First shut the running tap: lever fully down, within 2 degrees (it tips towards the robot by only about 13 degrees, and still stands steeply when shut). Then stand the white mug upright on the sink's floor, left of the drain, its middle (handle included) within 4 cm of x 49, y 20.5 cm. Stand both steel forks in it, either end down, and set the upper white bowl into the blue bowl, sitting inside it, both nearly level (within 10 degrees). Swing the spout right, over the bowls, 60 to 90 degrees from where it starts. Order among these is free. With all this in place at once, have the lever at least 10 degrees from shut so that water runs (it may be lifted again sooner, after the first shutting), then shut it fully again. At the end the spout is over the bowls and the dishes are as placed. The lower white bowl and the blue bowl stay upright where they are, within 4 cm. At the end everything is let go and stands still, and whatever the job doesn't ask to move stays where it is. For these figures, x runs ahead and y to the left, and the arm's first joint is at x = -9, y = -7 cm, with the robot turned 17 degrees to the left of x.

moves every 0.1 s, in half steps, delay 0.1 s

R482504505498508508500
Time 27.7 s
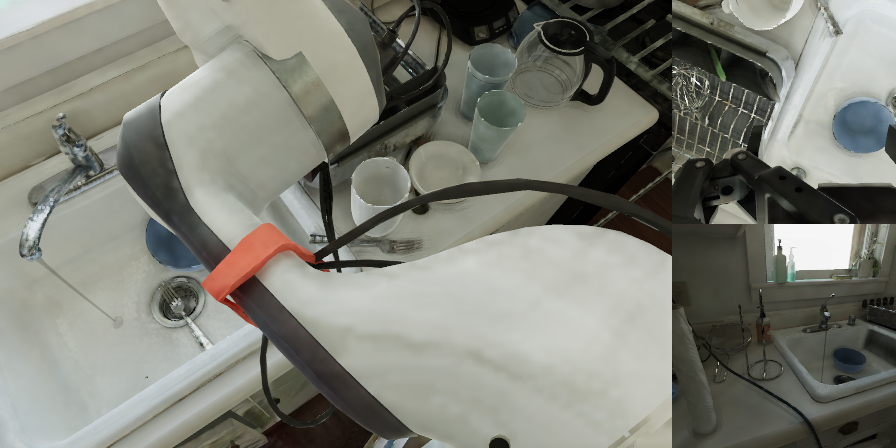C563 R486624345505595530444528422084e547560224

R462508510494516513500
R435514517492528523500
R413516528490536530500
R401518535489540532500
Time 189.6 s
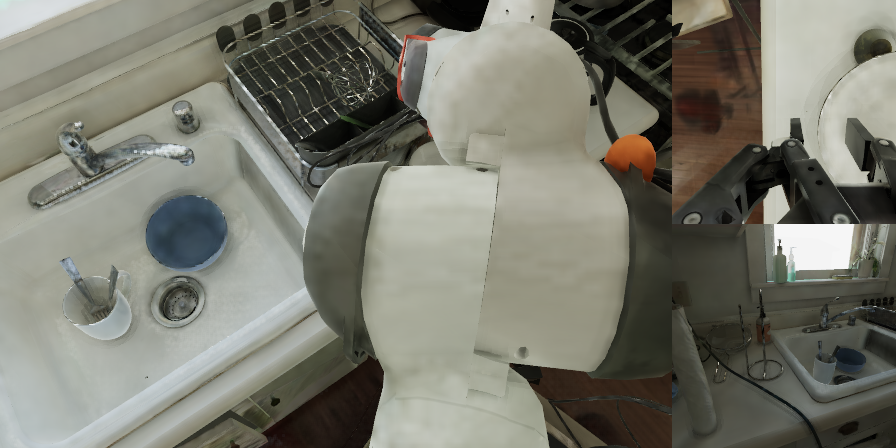C563 R560687363502597476444521580034e523566279

R513524514494498492500
R512520516495498495500
R508518515
R508520515
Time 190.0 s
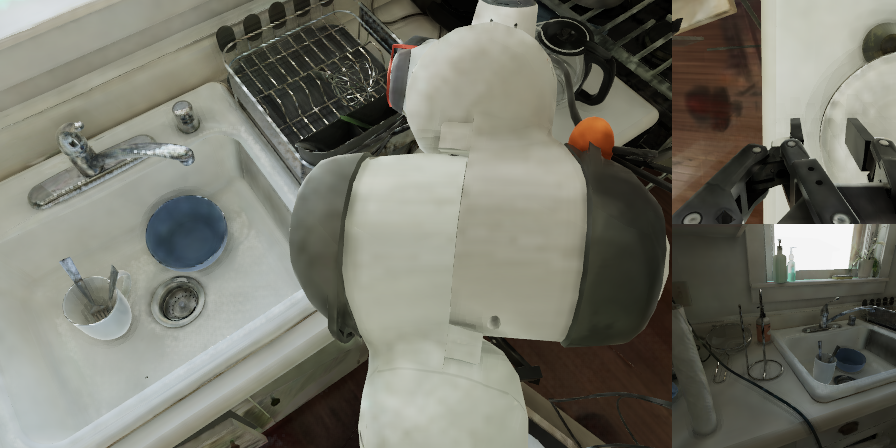C563 R561691363505596474444525579034e521568283

R507522512
R507526512
R505528512
R505524512
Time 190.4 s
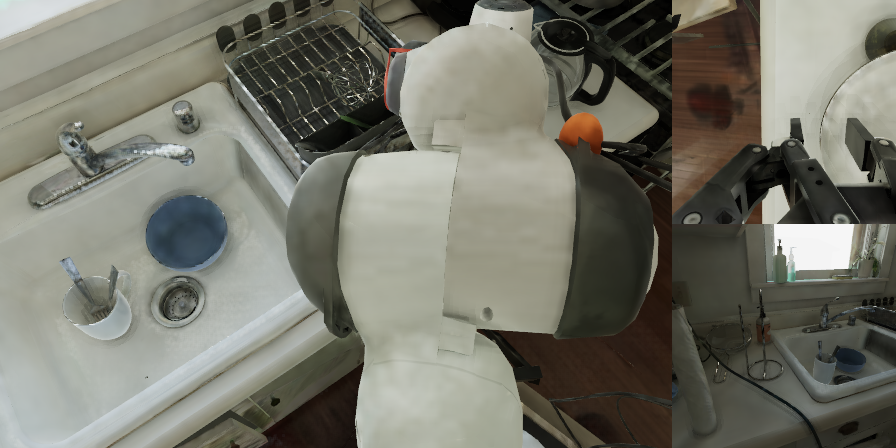C563 R562693363507596473444526579034e520569284

R503518511
R503514511
R501510511
R501510513
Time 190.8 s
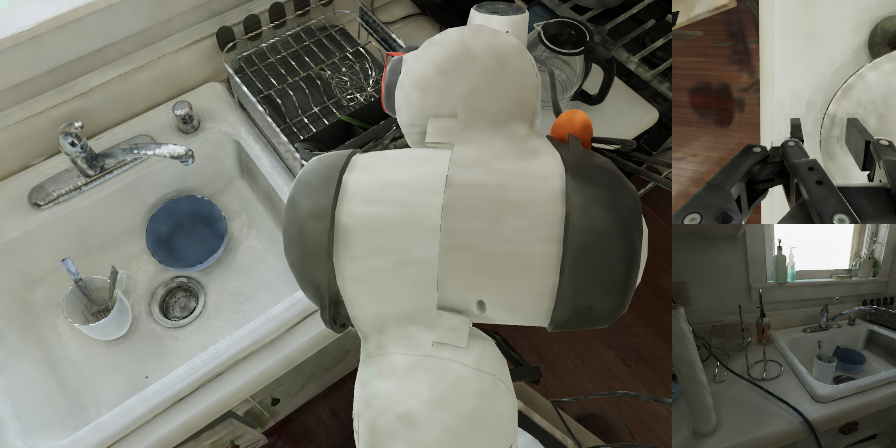C563 R562695363508596473444527578034e520570285

R501510513499500502466
R503508511499500502466
R504506509499500502468
R504504507499500502478
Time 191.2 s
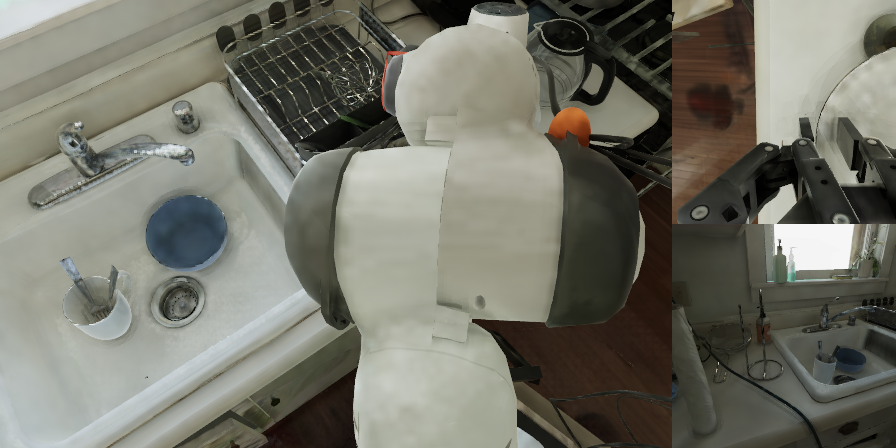C563 R562695364507596473444526579018e520571286

R502502501499498502485
R501504496498498501485
R500504494498498499486
R500504494
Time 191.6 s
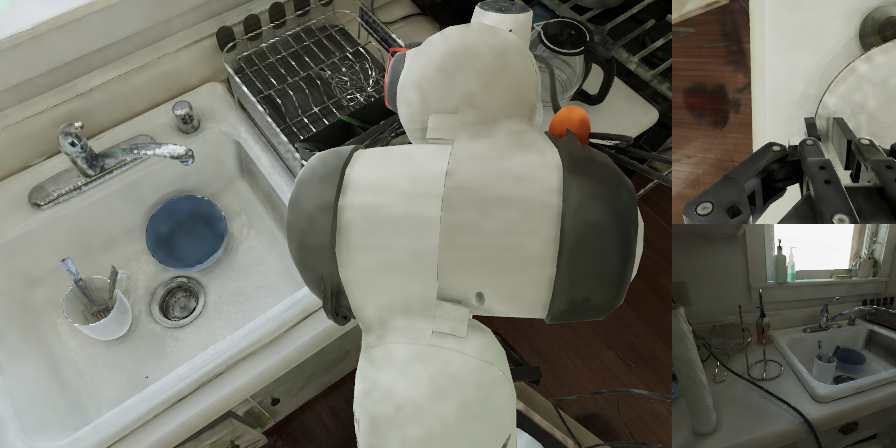C563 R562695366506596474444525579014e520571286

R498504493
R498504493
R498504493
R498504493
R498504493
R498504493
R498504493
R498504493
R498504493
R498504493
R498504493
R498504493
R498504493
R498504493
R498504493
R498504493
R498504493
R498504493
R498504493
R498484493
R498464493
R498446493501500502490
R498430493507502506490
R498430491518502511490
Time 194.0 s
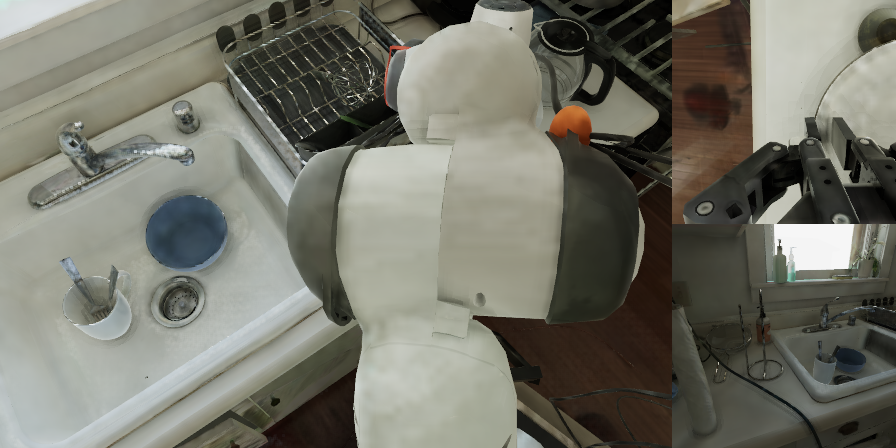C563 R562693366505596474444524579012e521570285

R499434489524504517487
R498444485532504521490
R496454484537504525491
R492458483541506526492
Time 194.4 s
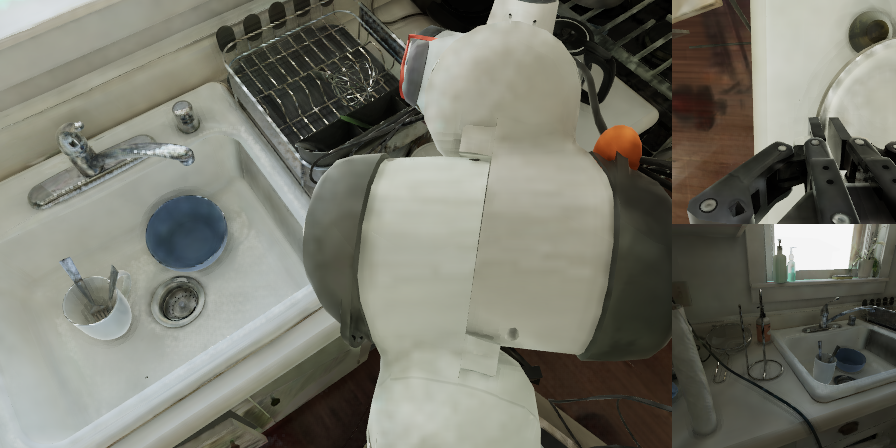C563 R562688366500598481443515581007e524567280

R488458484540506528493
R485456486540506528493
R485456488542506528494
R484442489543506526494
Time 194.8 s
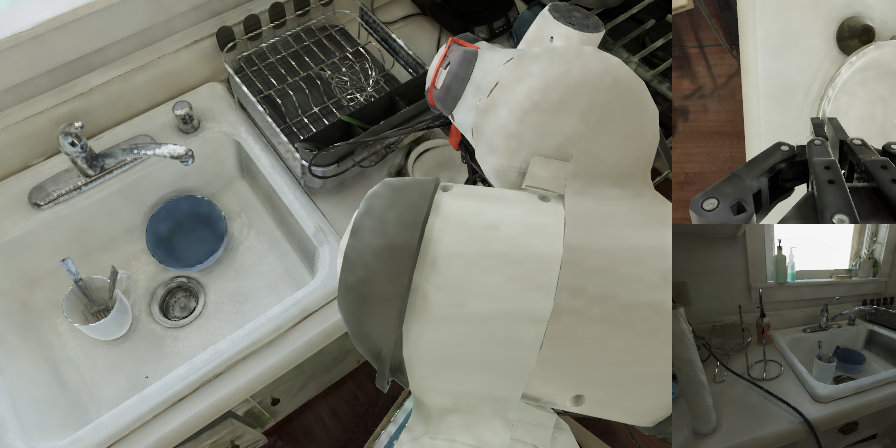C563 R562685365487599499445494583004e530562269

R485428488541506526495
R480392488537504523496
R476360489533504522496
R476352489530504519497
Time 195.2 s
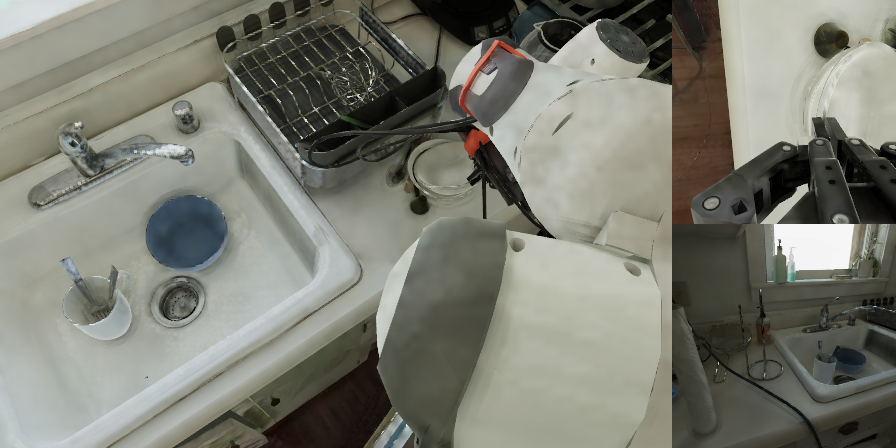C563 R562678365479597512447479582003e534559260

R478358483525502515497
R482400476515502512497
R484438477508502508497
R487468478503504505497
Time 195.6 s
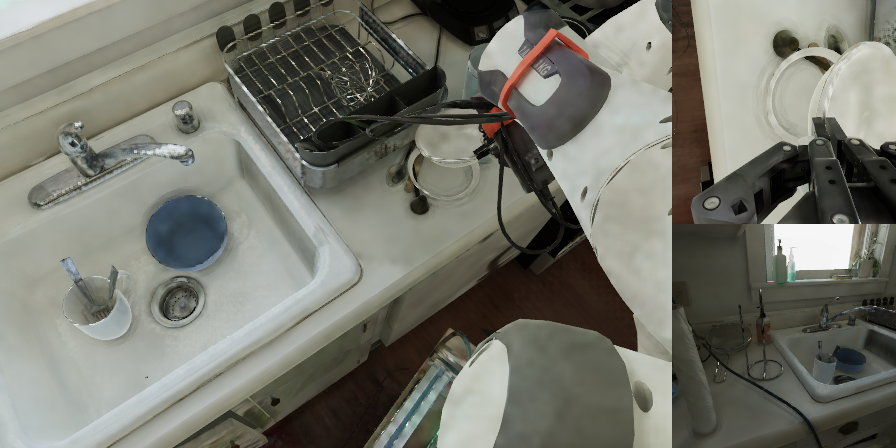C563 R560661366473594523449466579003e539557246

R491484481
R494488484
R496486484
R497484487
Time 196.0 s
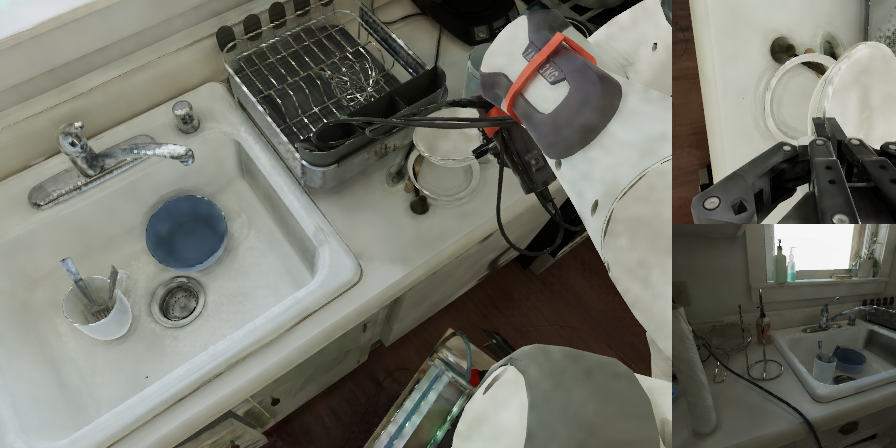C563 R559660365473593523450466580003e540557244

R499484489
R498490493
R499496496
hold
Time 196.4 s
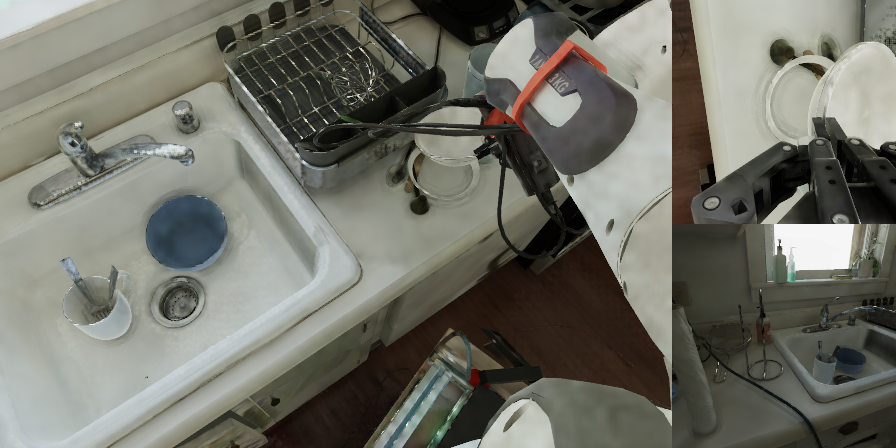C563 R559658363472593524451465580003e542557240

R499504502
R501504502
R501504504
R503504505
R503504505
R503502505
R503502505
